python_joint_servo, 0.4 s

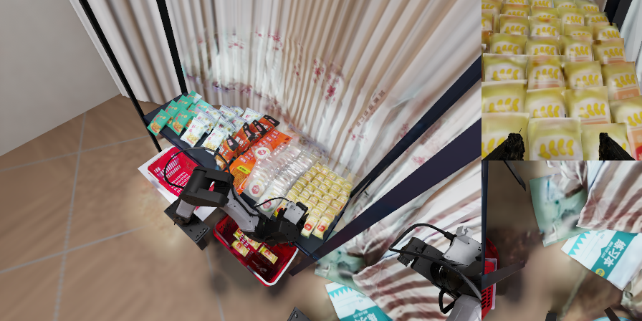R joints -13 78 98 -85 -6 -11, 275 -354 306, 45 1 -89, -1 -100 -1, 94. L joints -67 112 52 33 -53 -31, 300 -52 100, 94 -19 -29, -15 -98 15, 39. Camera -85 -67 867, 45 38 -81, 65 -76 0
right.servo_j([-0.232, 1.353, 1.717, -1.476, -0.103, -0.194])
right.gripper.move(0.094)
left.servo_j([-1.167, 1.963, 0.910, 0.568, -0.920, -0.547])
left.gripper.move(0.039)

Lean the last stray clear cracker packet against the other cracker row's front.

left.servo_j([-1.186, 1.921, 0.891, 0.554, -0.919, -0.551])
left.gripper.move(0.040)
